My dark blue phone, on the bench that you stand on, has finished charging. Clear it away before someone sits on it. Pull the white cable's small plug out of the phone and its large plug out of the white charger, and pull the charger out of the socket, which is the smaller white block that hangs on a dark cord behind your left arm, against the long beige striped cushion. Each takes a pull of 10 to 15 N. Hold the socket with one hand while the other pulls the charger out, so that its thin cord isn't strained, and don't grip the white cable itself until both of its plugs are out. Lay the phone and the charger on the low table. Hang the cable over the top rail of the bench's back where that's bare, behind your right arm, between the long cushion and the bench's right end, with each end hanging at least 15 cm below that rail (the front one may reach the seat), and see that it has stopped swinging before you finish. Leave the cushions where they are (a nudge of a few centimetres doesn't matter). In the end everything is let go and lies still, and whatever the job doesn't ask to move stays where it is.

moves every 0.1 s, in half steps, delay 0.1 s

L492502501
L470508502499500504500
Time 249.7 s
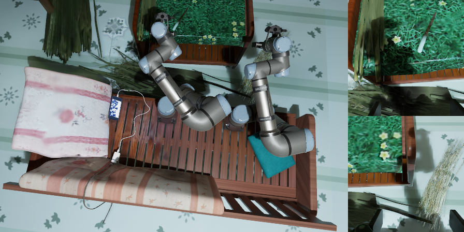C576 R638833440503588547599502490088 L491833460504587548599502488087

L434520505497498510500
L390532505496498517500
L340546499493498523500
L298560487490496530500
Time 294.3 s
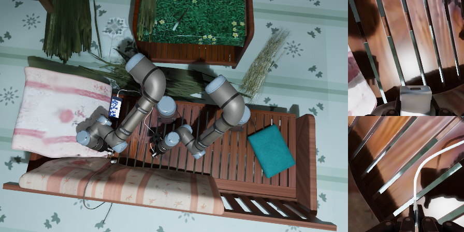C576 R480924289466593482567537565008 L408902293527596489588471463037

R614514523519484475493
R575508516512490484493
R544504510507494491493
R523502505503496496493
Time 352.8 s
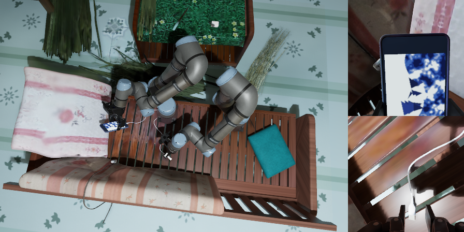C576 R497921292478597488565523572031 L414880324471565430439544566079

L576326419433492481490
L563368443451492484490
L544414466468494490490
L528450480481496494490
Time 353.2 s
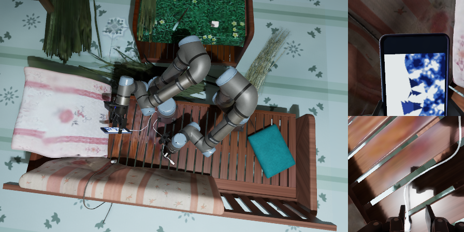C576 R497921292478597488565523572031 L422860315477546414442564550079

L515474490490498497490
L507488495
L504494497
hold
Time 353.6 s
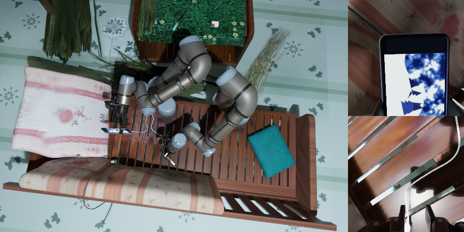C576 R497921292478597488565523572031 L424857314478543412442567547079

hold
hold
hold
hold
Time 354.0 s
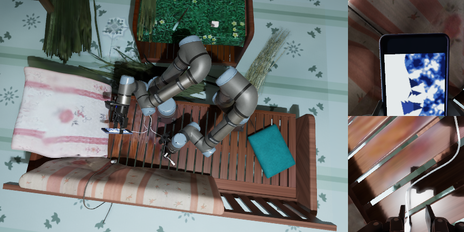C576 R497921292478597488565523572031 L424857313478542412442567546079

hold
hold
hold
hold
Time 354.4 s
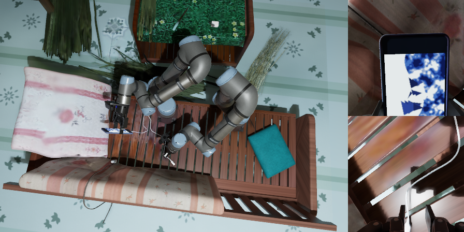C576 R497921292478597488565523572031 L424857313478542412442567546079

hold
hold
hold
hold
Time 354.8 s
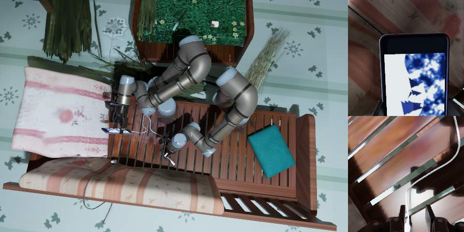C576 R497921292478597488565523572031 L424857314478542412442567547079

hold
hold
hold
hold
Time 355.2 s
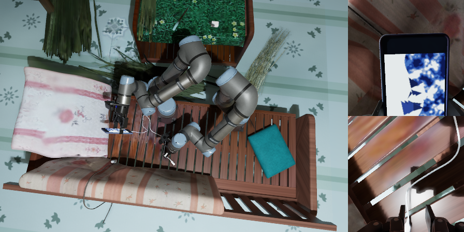C576 R497921292478597488565523572031 L424857314478542412442567547079

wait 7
R494498503503498504500
R475490509508492511500
R448478519519482524500
R415458532531472536500
R385434542545460548500
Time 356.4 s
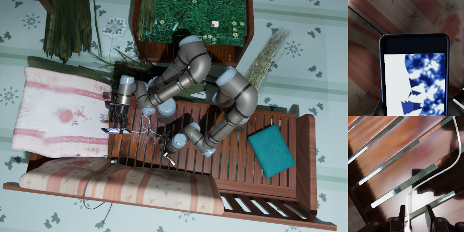C576 R493919293473596492561524576031 L424857314478542412442567547079

R362408553560454557500
R347382561573450561500
R344356567583450563500
R348332571593452562500
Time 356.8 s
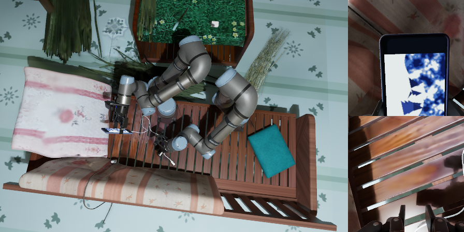C576 R477908300451587507539514591031 L424857314478542412442567547079

R360316571597458558500
R380308569598466551500
R402310564595474546500
R425324557586482537500
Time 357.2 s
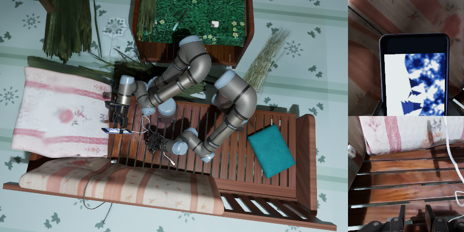C576 R460887309429565528523484596031 L424857314478542412442567547079

R446348546572488529500
R466386533553494521500
R481424521536496513500
R489456512521498507500
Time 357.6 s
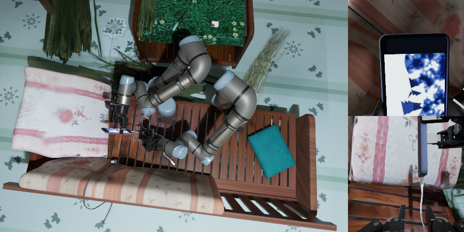C576 R454870314421547540521460589031 L424857314478542412442567547079

R495478505511500505500
R496490503
R498494500
hold
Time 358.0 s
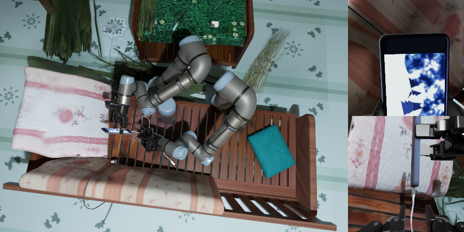C576 R453867315420543542522456587031 L424857314478542412442567547079

hold
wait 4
R492506503
R483510508
R483510508
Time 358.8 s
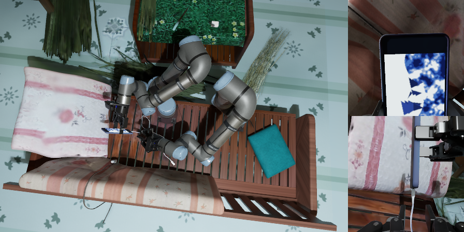C576 R453867315420543542522456587031 L424857314478542412442567547079

R477510511
R477510511498500500500
R475510511
R475510511
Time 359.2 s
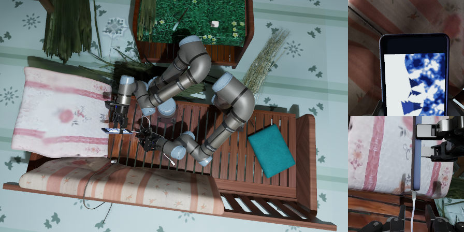C576 R450868316420543542522457587031 L424857314478542412442567547079

R479510511
R481508511498500500494
R483508508498500500494
R483508508498500500494
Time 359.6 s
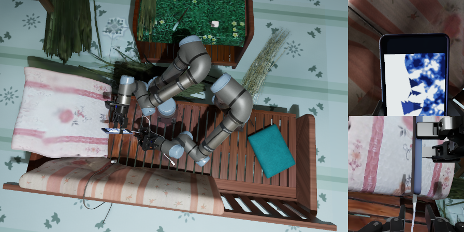C576 R448869317420543542522457588031 L424857314478542412442567547079

R485508508
R485506508
R487506508
R489506508
